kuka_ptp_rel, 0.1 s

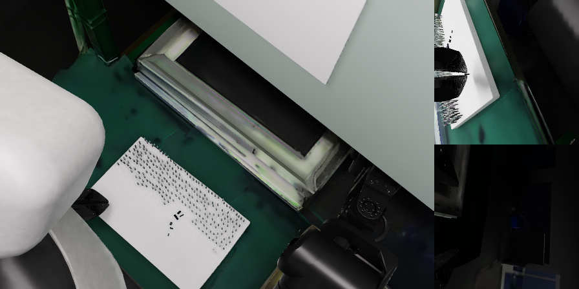R joints -2 -10 -1 -120 -8 41 8, 596 -226 277, 96 15 -25, 17 -99 3, 92. L joints -42 60 -135 -127 -132 14 -64, 127 125 39, 56 -32 -77, 50 86 1, 2. Camera 135 -197 975, 26 23 -94, 67 -74 0

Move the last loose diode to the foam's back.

L: PTP_REL {A1 0.10, A2 -0.36, A3 0.10, A4 0.50, A5 0.19, A6 0.27, A7 0.12}
L: GRIP(0.0)
